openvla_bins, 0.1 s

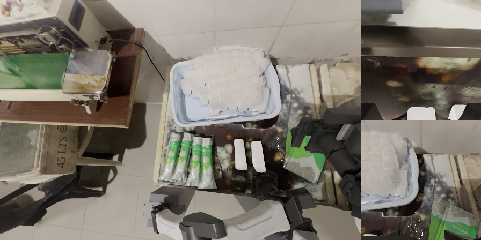R 397 40 489, 19 -56 81, 98 3 -20, 74. L 336 208 664, 17 -7 98, -99 1 17, 38. Camera 764, -18 -25 -95

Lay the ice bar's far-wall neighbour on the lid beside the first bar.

128 128 128 128 128 128 255 128 128 128 128 128 128 0
